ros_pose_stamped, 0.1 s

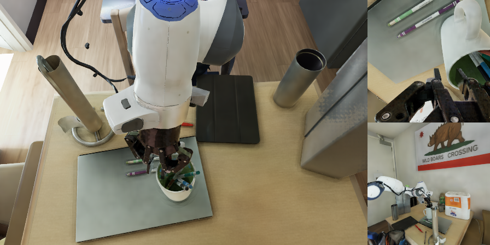R 870 -68 171, 32 -14 -94, 42 91 1, 29. Camera 1013 -17 667, -45 2 -89, 6 100 -1
pose: {position: {x: 0.8696, y: -0.0679, z: 0.1710}, orientation: {x: 0.212, y: 0.961, z: -0.032, w: 0.174}}
gripper: {position: 0.0291}

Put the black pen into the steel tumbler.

pose: {position: {x: 0.8547, y: -0.0695, z: 0.2101}, orientation: {x: 0.267, y: 0.952, z: -0.004, w: 0.152}}
gripper: {position: 0.0296}
